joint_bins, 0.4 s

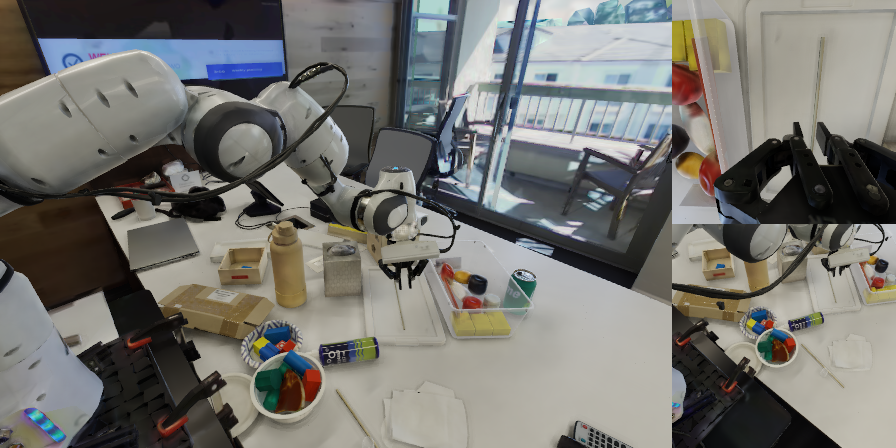R joints -8 69 5 -69 -15 144 -43, 758 -74 77, 11 -9 -99, -73 67 -14, 23. Camera 134 -514 655, 58 68 -46, 75 -66 -2

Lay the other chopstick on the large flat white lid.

128 128 128 128 128 128 128 64
